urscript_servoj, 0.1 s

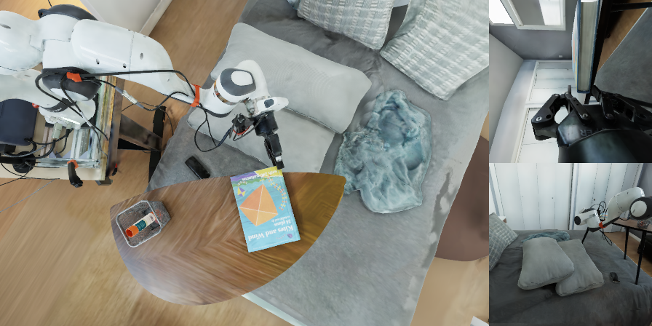R joints -5 65 4 -55 -101 109 31, 851 -269 -2, 32 -95 -5, 0 6 -100, 55. Camera 742 -342 622, 0 13 -99, 100 2 0
servoj([-0.0895, 1.1328, 0.0648, -0.9555, -1.7607, 1.9040, 0.5477])
rq_move(96)

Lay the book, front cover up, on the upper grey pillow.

servoj([-0.0895, 1.1328, 0.0656, -0.9555, -1.7607, 1.9040, 0.5475])
rq_move(110)
